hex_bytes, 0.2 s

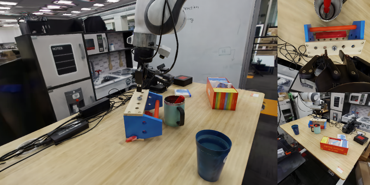R -6 215 606, -14 99 2, -23 -1 -97, 46. Camera 386, -2 36 93, 100 6 0

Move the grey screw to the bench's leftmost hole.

8038027FE8008008007B2
